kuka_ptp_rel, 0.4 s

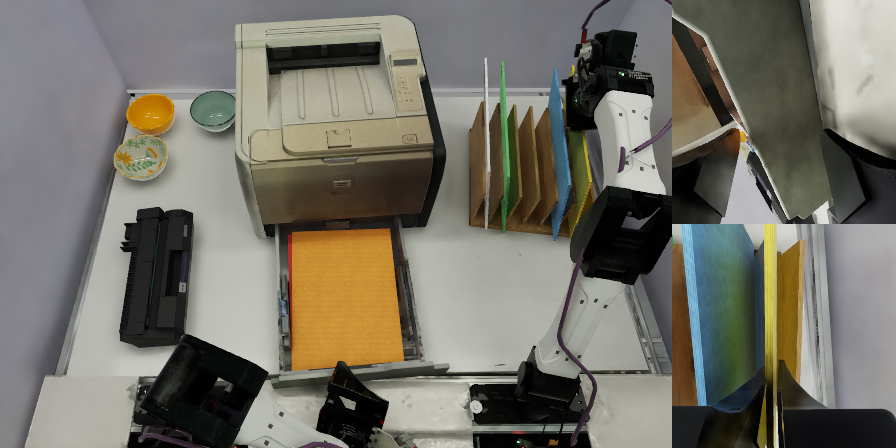R joints -13 118 117 -50 8 -13, 499 -441 192, 58 -26 -77, -12 -97 23, 4. L joints -116 107 56 -50 -56 -12, 25 33 52, 79 -27 -55, -52 19 -84, 65. Camera -167 46 958, 50 0 -87, 0 -100 0

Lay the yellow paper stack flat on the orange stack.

R: PTP_REL {A1 -0.48, A2 -2.68, A3 0.94, A4 -5.52, A5 -0.59, A6 0.62}
R: GRIP(0.0)
L: GRIP(63.1)
